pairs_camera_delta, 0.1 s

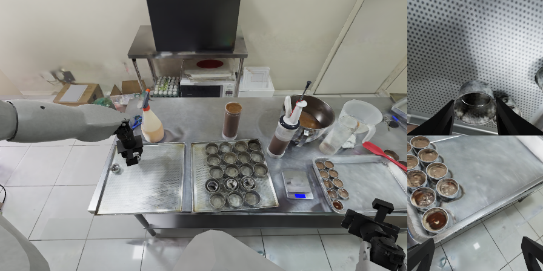R 558 288 697, 47 -9 88, 86 29 -43, 89. L -308 91 904, -1 64 77, -94 25 -22, 41. Base. Head 31 51. Camera 825, 0 -63 -78

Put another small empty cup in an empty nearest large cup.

R: position x=+0 y=+0 z=+0 rotation rx=+0.1 ry=+0.0 rz=+0.0 | L: position x=+20 y=-2 z=-16 rotation rx=+0.3 ry=-0.7 rz=+0.4 grip=-3 | head pan=+0.0 tilt=-0.1
